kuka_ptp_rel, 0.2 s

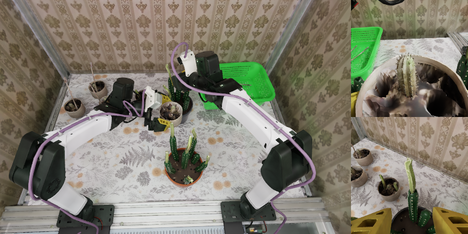R joints 27 96 86 -19 -8 -3, 444 -52 290, 71 51 -48, 57 -82 -2, 39. L joints -26 95 63 2 61 28, 309 -11 234, -1 -97 -24, -100 1 -1, 83. Camera -91 -12 840, 54 -3 -84, -3 -100 2

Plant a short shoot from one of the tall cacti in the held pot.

R: PTP_REL {A1 -0.31, A2 2.50, A3 2.95, A4 -1.17, A5 -2.01, A6 -0.77}
R: GRIP(40.2)
L: GRIP(72.2)
